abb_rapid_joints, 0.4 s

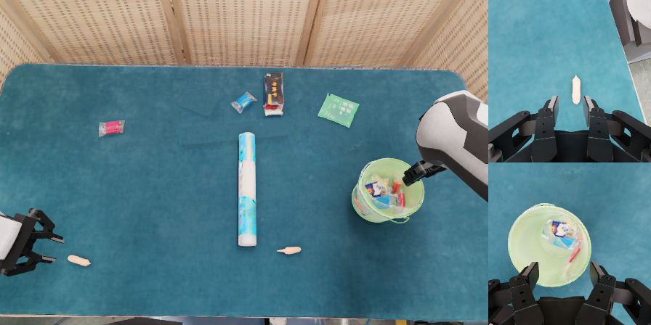R joints -13 -3 0 -138 5 131 -91, 454 -345 190, -6 8 -100, 49 -86 -10, 62. L joints 23 -17 25 -167 -5 137 104, 217 426 112, -3 -29 -96, -99 15 -1, 32. Camera 169 8 872, 36 3 -93, 12 -99 1
T_ROB_R: MoveAbsJ [-13.0,-2.6,-0.3,-138.2,4.6,131.1,-91.2], vmax, fine, tool0;
T_ROB_R: g_MoveTo 61.8;
T_ROB_L: MoveAbsJ [22.6,-17.4,25.2,-166.9,-4.7,137.3,103.8], vmax, fine, tool0;
T_ROB_L: g_MoveTo 31.7;

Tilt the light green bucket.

T_ROB_R: MoveAbsJ [-13.4,2.7,-0.8,-135.6,5.4,133.9,-95.6], vmax, fine, tool0;
T_ROB_L: MoveAbsJ [23.5,-17.9,24.5,-166.0,-3.2,135.7,102.2], vmax, fine, tool0;
T_ROB_L: g_MoveTo 31.9;
